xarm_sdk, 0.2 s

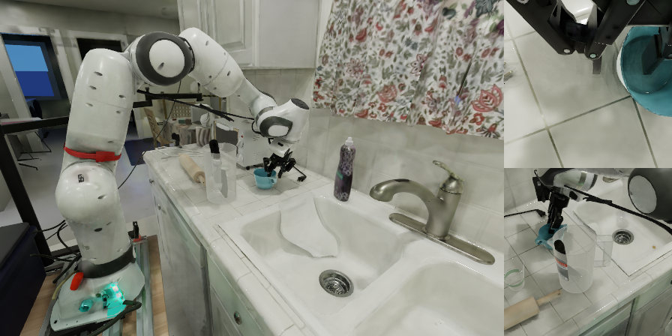R 619 163 249, -1 39 -92, -97 22 10, 45. Camera 123 -612 658, 41 83 -38, 89 -45 0
arm.set_servo_cartesian([619.5, 162.6, 249.3, 173.7, 21.9, -104.9])
arm.set_gripper_position(434)

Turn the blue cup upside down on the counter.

arm.set_servo_cartesian([616.7, 171.8, 257.0, 173.2, 23.8, -104.5])
arm.set_gripper_position(429)
